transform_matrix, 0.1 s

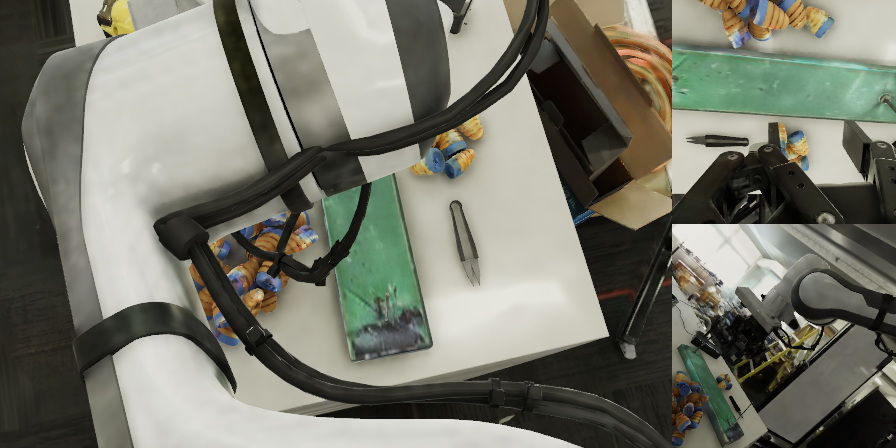R 700 126 142, 3 -14 -99, 97 22 0, 51. Camera 462 148 700, 26 -2 -97, -8 -100 0
matrix: -0.220 0.975 0.035 0.700 0.965 0.222 -0.141 0.126 -0.145 0.003 -0.989 0.142; gripper: 0.051

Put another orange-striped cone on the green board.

matrix: -0.436 0.900 0.018 0.715 0.898 0.437 -0.055 0.051 -0.058 -0.008 -0.998 0.137
